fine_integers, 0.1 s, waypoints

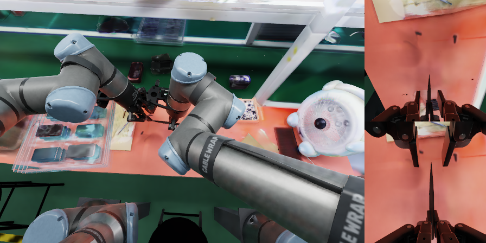R 373 41 111, 2 20 -98, 100 -9 0, 6. L 378 125 153, -4 -37 -93, 100 -10 0, 30. Camera 110 -25 673, 43 4 -90, 6 -100 -2
37309,4067,11121,-22156,-20158,-2217,604,37802,12538,15251,21160,19189,-4123,3034

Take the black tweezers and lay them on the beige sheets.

37393,4211,11232,-22107,-20199,-2213,31,37932,12077,15348,21058,19238,-4078,3007
